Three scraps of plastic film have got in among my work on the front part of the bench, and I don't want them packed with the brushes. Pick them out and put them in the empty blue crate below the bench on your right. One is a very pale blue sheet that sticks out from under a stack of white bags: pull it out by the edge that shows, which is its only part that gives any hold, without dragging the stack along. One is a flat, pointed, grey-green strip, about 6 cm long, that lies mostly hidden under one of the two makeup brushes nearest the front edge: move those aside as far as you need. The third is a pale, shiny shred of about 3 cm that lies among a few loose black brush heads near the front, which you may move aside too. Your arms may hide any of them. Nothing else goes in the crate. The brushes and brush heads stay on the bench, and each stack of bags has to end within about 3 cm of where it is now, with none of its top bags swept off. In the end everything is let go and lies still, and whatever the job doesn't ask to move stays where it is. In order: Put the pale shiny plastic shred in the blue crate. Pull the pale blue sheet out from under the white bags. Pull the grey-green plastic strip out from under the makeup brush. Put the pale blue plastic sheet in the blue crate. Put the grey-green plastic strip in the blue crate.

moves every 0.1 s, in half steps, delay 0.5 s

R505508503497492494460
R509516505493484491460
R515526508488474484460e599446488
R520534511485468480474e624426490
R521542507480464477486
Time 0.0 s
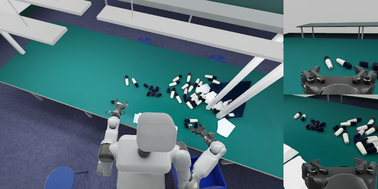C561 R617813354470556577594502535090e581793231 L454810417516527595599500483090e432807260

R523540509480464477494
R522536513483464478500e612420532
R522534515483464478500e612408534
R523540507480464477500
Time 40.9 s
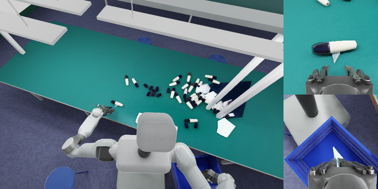C561 R626857254478596515557501582008e595715201 L424857411532577555587500451043e376770290

R503626504e500610530
R500624500500498498493e493610535
R495616497
R488606490500500498493
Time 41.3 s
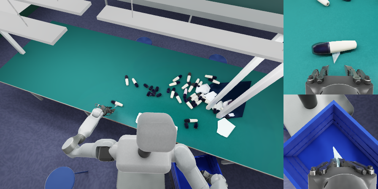C561 R626885252479597512555501584008e599738204 L424857411532577555587500451043e376770290

R485590482
R479578479
R481562479
R483550480
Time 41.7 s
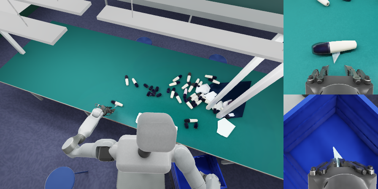C561 R627909250481598511553501585008e599757211 L424857411532577555587500451043e376770290

R488534488
R491524491
R496512499500500500533
R496504503500500500533
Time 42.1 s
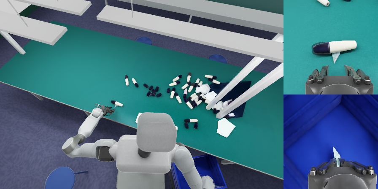C561 R624925245482598511553500585008e598769216 L424857411532577555587500451043e376770290

R497500505502500500526
R498500502500498502508
hold
hold
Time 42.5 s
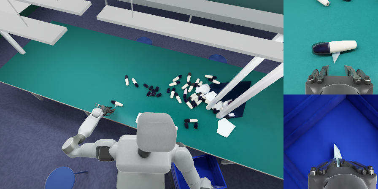C561 R623930243482598510553501585014e596774219 L424857411532577555587500451043e376770290

hold
hold
hold
hold
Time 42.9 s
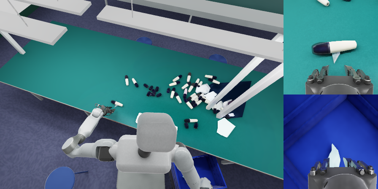C561 R622930243481598510553501585039e596774219 L424857411532577555587500451043e376770290

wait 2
L501502506500502500500
L504504512500506500500
L504506512
L505506509500504500500
L508508511500506500500e499492522
L506506511e497490523
L501506510498504500500
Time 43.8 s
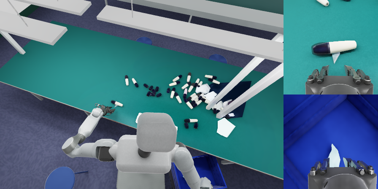C561 R622930243481598510553501585039e597774219 L425857412533577555586500449043e376770291

L504506512500506500500
L504504512
L505506509500504500500
L508506511498506500500
